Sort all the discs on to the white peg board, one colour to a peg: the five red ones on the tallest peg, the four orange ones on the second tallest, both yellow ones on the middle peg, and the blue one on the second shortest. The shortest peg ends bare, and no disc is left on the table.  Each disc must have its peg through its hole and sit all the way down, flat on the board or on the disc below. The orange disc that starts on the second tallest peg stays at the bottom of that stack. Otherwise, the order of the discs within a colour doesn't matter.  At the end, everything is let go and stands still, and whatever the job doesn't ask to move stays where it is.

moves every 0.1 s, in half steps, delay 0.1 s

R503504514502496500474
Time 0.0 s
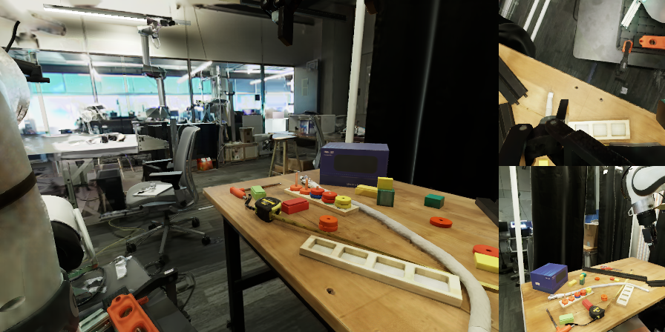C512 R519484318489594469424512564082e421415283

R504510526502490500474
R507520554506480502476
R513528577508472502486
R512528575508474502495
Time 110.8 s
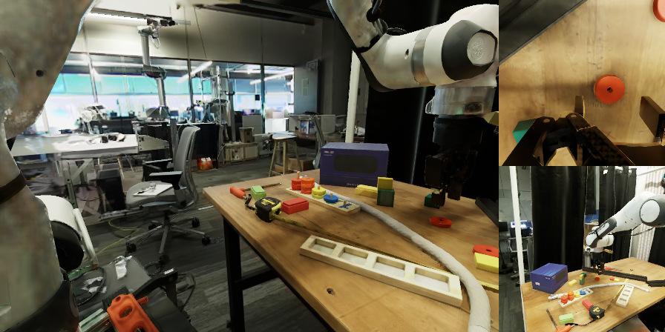C512 R599552370499600500411499453056e498443325

R496544496
R500540500
R502534502502500494500
R504530502504500494500
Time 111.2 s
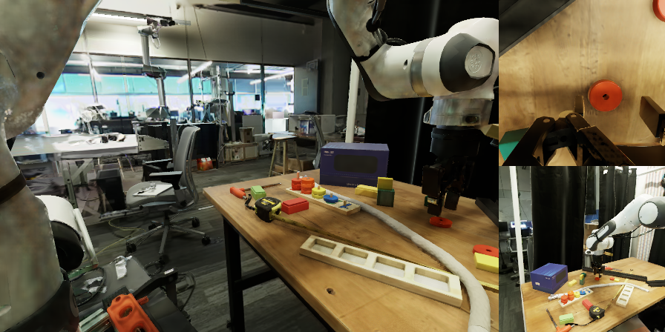C512 R598556369497600499411497454056e499444325

R504528502504500494500
R504528502504500494500
R504526502
R504520502
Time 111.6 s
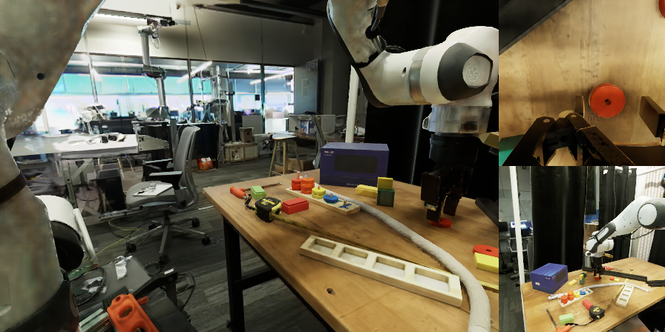C512 R598559369498600499411498454056e499445325

R504514502
R504510502
R504508502
R502508502
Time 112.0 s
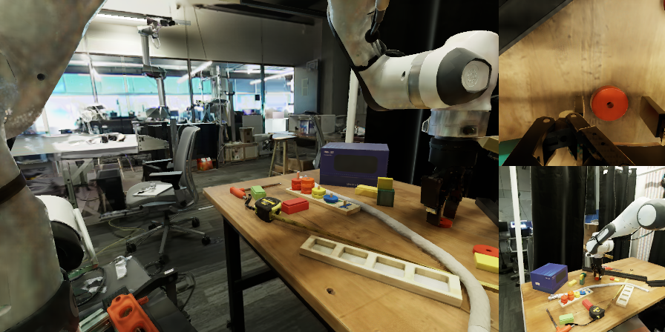C512 R598561370499600500411499454056e499445325

R500504500
hold
hold
hold
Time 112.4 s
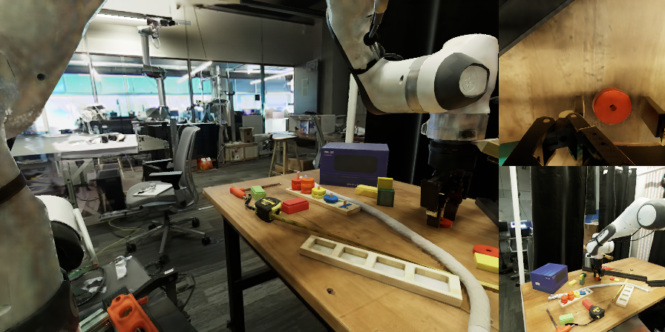C512 R598562370500600500411500454056e499445325

R498496500
R498496500
R498496500
R498496500
R498496500
R498496500
R498498502
R496498500
hold
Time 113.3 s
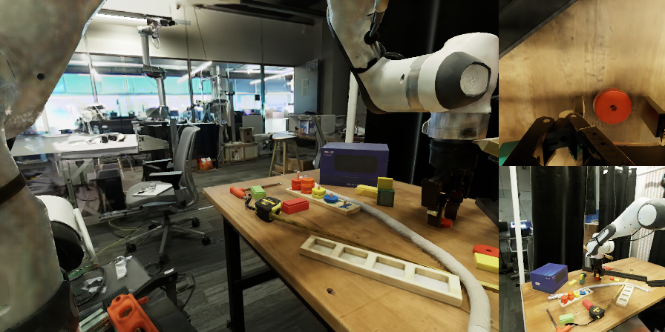C512 R599562370501600501411501454056e499445325

hold
hold
hold
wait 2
R500500500498500502460
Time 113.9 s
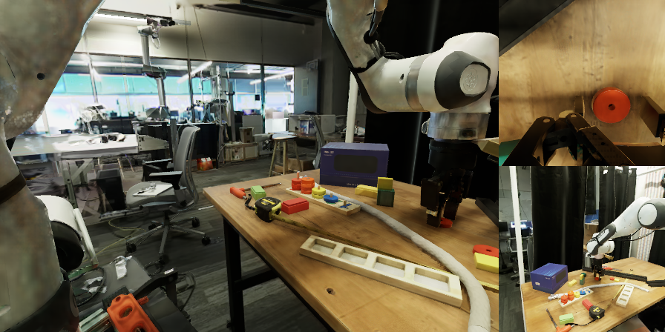C512 R598562370500600501411501454056e499445325

R500500500498500502460
R500500500498500500460
R500500500498500500460
R500500500498500502464
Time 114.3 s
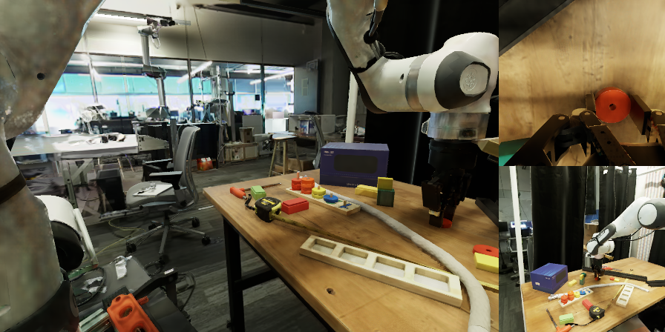C512 R598562370500600501411501454035e499445325

R500500500498500502464
R500500500498500500464
hold
hold
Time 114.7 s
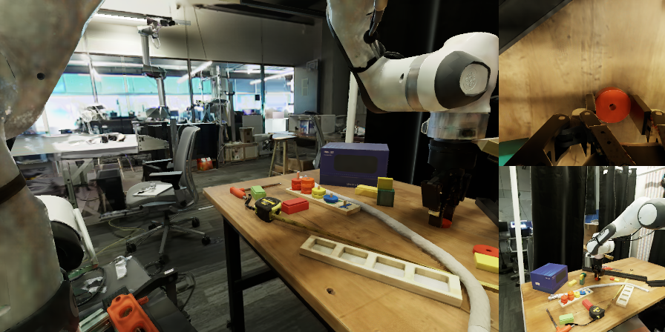C512 R598561370500600500412500453035e499444325

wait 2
R500486498
R496472496
R496448496
R496426496
R483400509
R469382522
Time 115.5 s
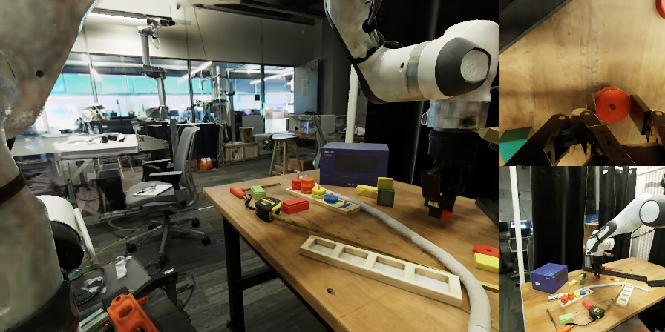C512 R597553370500600500412500453035e496441324

R450400539500500500490
R435422550
R425450555498500500490
R438476536
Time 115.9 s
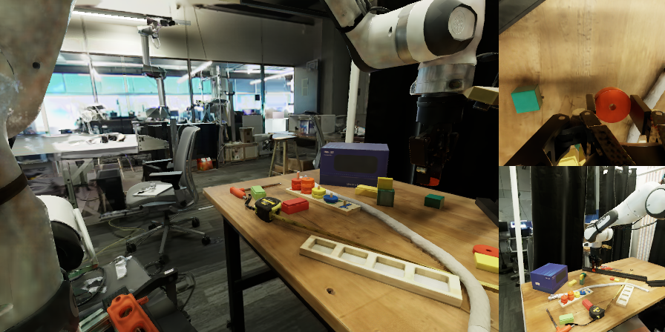C512 R592540377500600501413500451035e491435324

R436492536
R434498536498502498490
R424500543
R438500536
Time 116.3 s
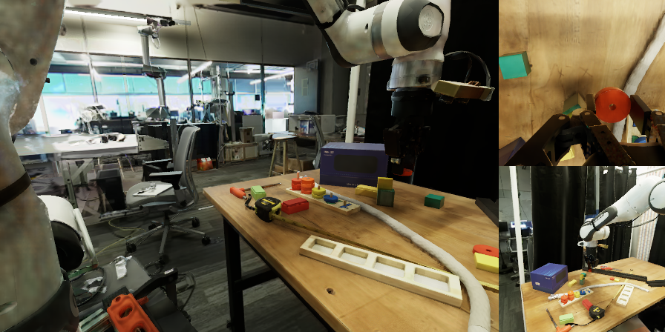C512 R583537384498600500413499450035e487432325

R438498540500502496490
R438500542
R433502548502500494490
R446502539502502494490
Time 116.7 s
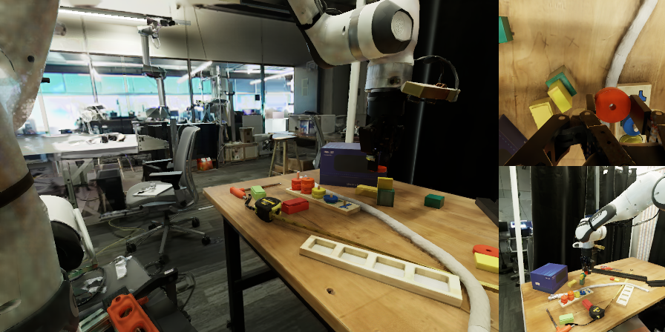C512 R572537393497600499414497449035e483430327

R444502543502502494490
R443502545504502492490
R437502552504502492490
R448504541504502492490
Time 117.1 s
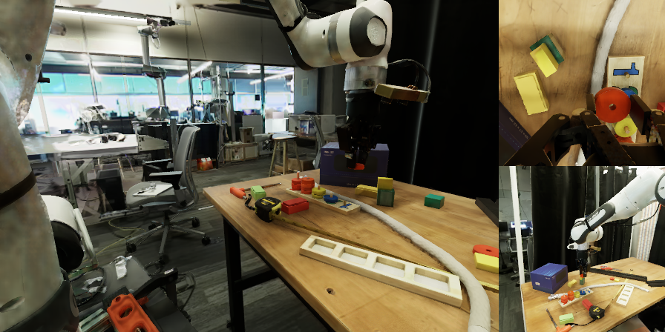C512 R562537401497600499415497447035e479428328

R446502543502502494490
R445502545504502494490
R439502552504502494490
R450504543504502494490
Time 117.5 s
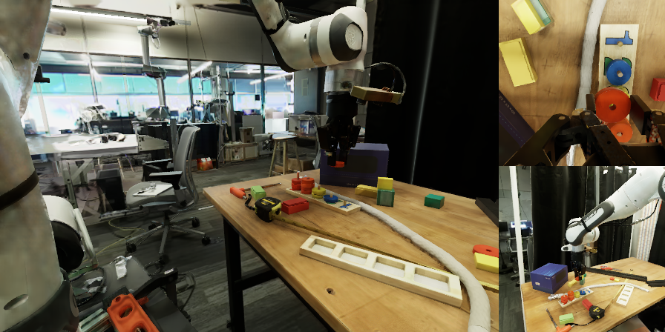C512 R554537407497600499416497446035e477427330

R449504545504502492490
R447506547504502492490
R441508552504502494490
R450508543504502494490
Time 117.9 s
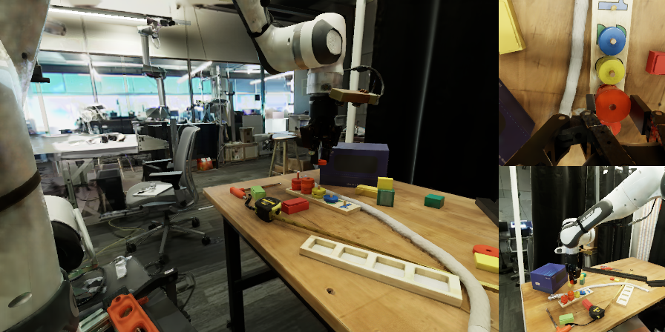C512 R544537416497600499417497445035e474427332

R458514539504502494490
R468518532504502494490
R474520530504504494490
R478522527504504494490
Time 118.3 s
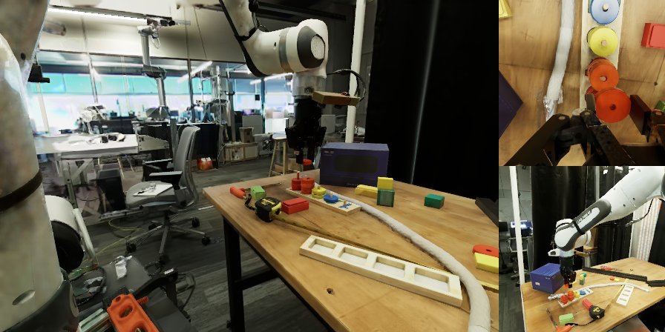C512 R537538422497600498417497444035e472427334

R484522527504504494490
R487522523504504494490
R495526518506504494490
R501530514506504494490
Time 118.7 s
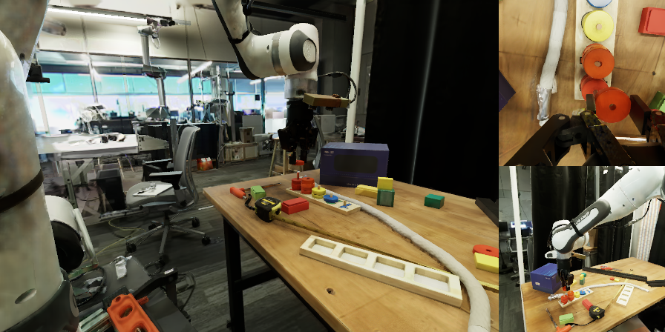C512 R533539424498600498417497444035e471427335

R505534512504504496490
R505534512504504496490
R507532512504504496490
R507526514506504496490
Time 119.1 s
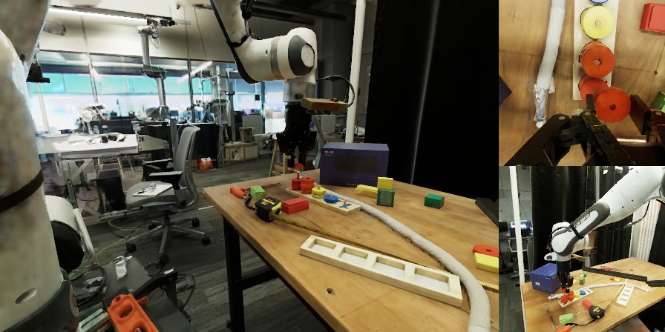C512 R533541424498600498418497444035e472427335

R507520512506504496490
R507516512506504494490
R507514510504504496490
R507514510504504496490
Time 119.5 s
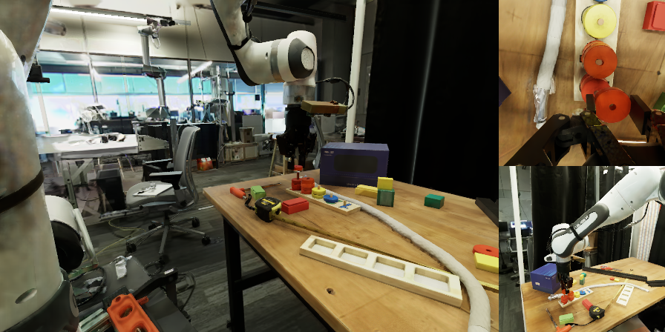C512 R533543425498600498418497443035e472428336

R507514510504504496490
R504512508504504496490
R502510504
R502504502
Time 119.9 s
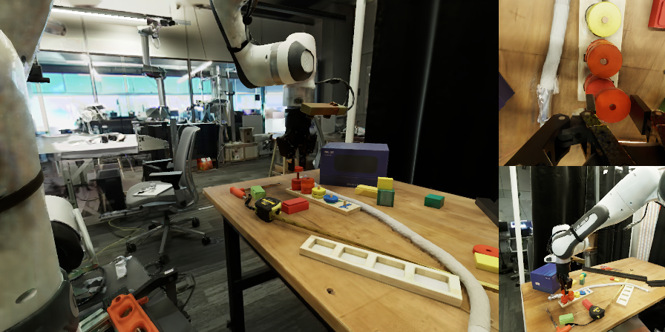C512 R533544426500600500417500445035e472428336

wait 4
R504502502
R506504504
R506504504
R506504504
R506506504
R506506504
R506504504
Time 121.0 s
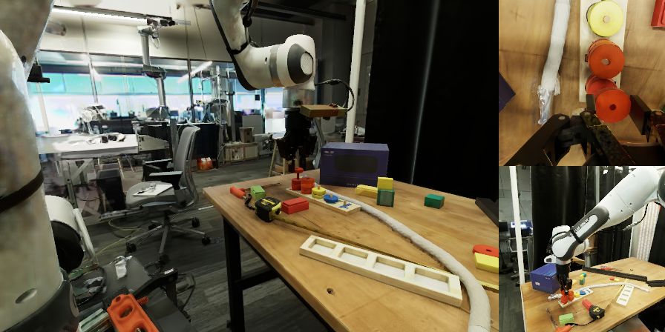C512 R534545426500600500416500445035e473429336

R506502504
R506500504
R506500504
hold
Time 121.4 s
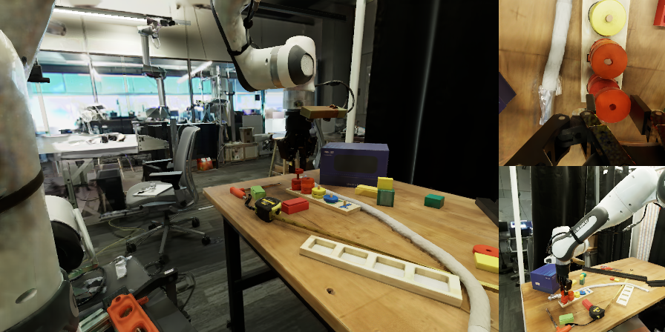C512 R534545427500600500416500445035e473429337

R502502500
hold
hold
hold
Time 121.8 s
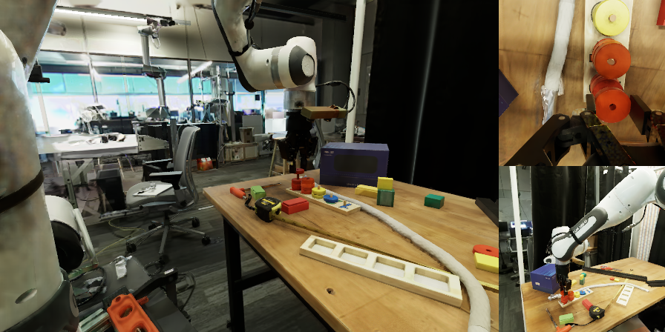C512 R535546427500600500416500445035e473430337

hold
R498500498
R498502498
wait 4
R498506498
R498510498
R498516498
R498518498
R500520500
R500520500
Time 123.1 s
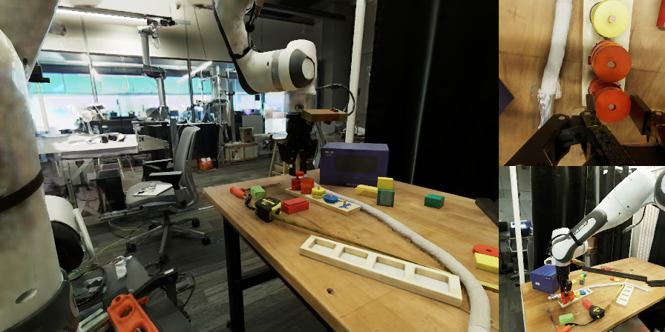C512 R534548426499600499416499445035e474430338

R500518500
R500514500
R500510500
R498504500
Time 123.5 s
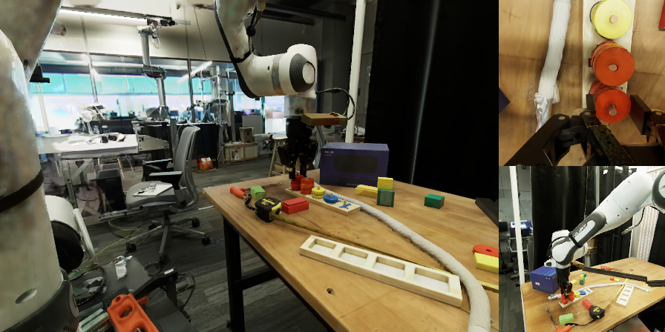C512 R534550426499600499416498445035e475431338

R498502500
hold
hold
hold
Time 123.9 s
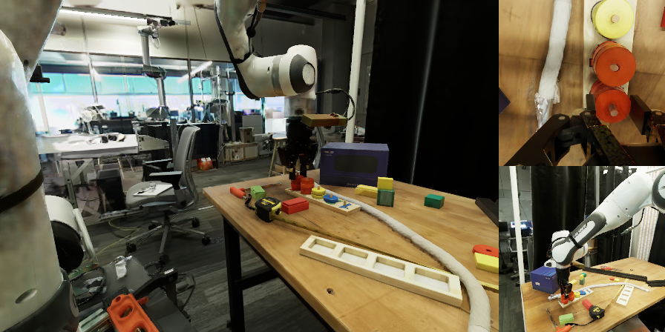C512 R534551426499600499416499445035e475431338

hold
R496500496
R496500496500500500521
R496500496500500500521
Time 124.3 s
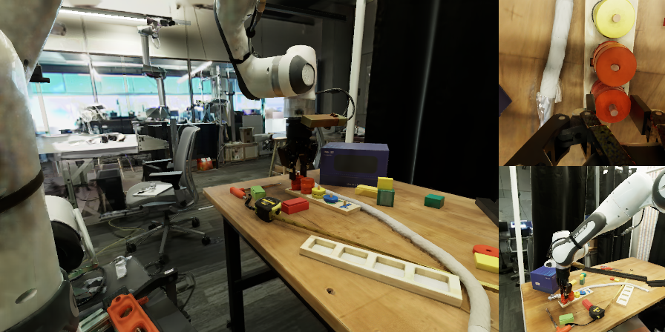C512 R534551426500600500416500445035e475431338

R496500496500500500521
R498498498500500500514
R500494500500500500506
R502490500
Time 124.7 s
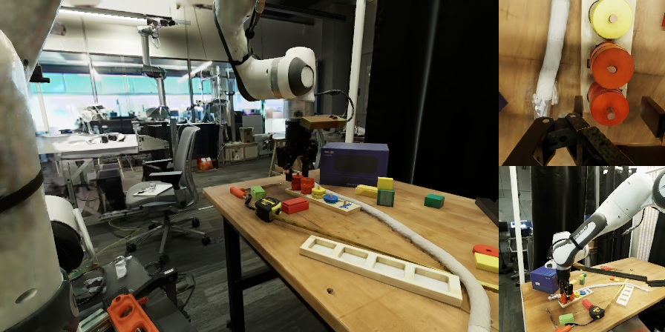C512 R534552426500600500417500445056e475431338

R502492500
R502494500
hold
hold
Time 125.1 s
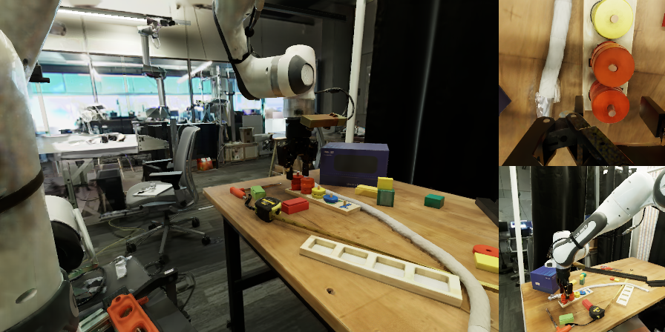C512 R534551426500600501416501445056e474430338

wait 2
R496486498
R496472496
R505452484498504500500
R512436473498510502500
R529442452498518502500
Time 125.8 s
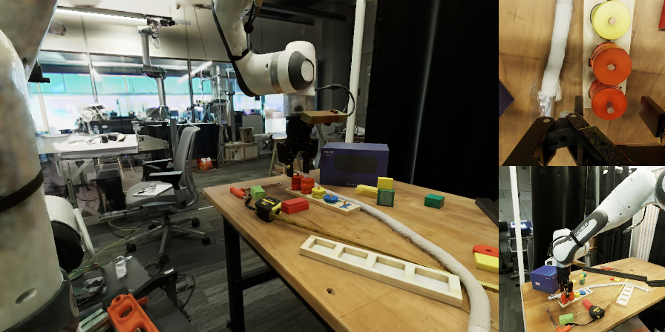C512 R535547425501600500416501446056e473429336

R542454435500524502500
R550468423500530504500
R534484438500522504500
R532494438500524506500
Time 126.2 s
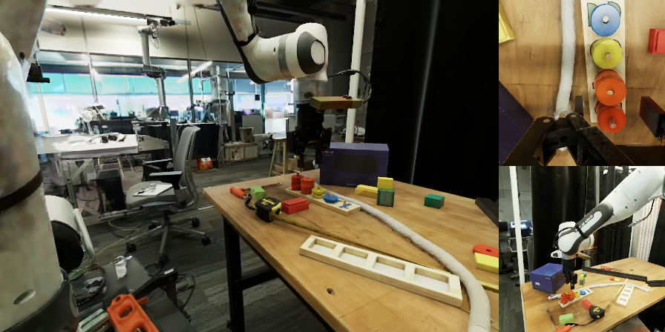C512 R542540417502600500411502455056e472426332

R530498438502526506500
R538498430502530504500
R531498442502524504500
R535496442502524504500
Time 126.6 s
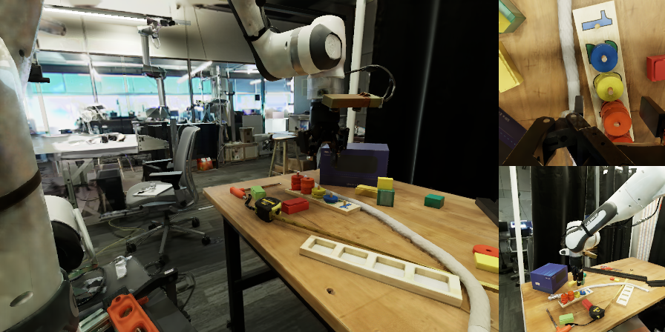C512 R549540407501600499406501467056e472425329

R537496440504526504500
R544498433504530502500
R535498446502524502500
R537500446504526502500
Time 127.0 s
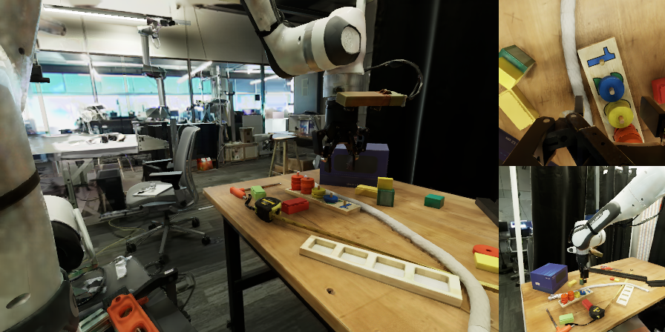C512 R557540396501600498402501480056e473424326

R539500446504526502500
R546500437504530502500
R537500450504524502500
R541500446504524502500
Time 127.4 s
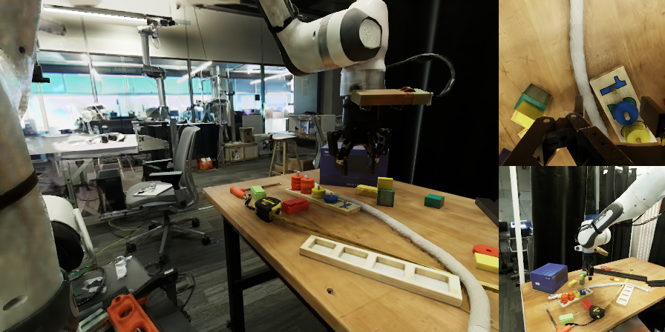C512 R563540386501600498400501493056e475424324

R543500445504526502500
R548500437504530502500
R539500452504524502500
R543500449504526500500
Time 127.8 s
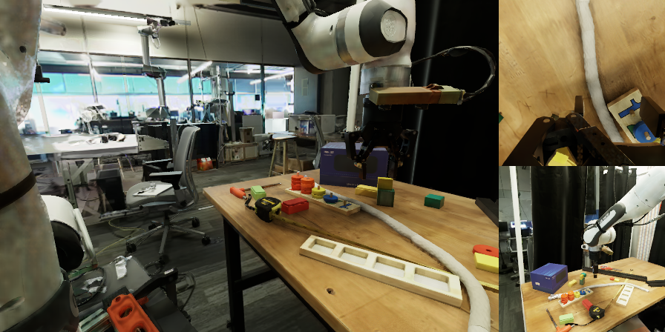C512 R570540376500600498400501506056e476424322

R549500449504526500500
R557500443504530500500
R550500457504524500500
R555500455504524500500
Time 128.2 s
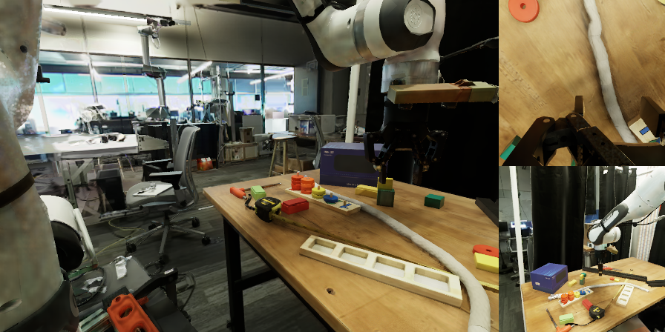C512 R576539366501600498402501519056e477424320

R559502454504526502500
R567504446504530502500
R558508459504524502500
R560516456504524502500
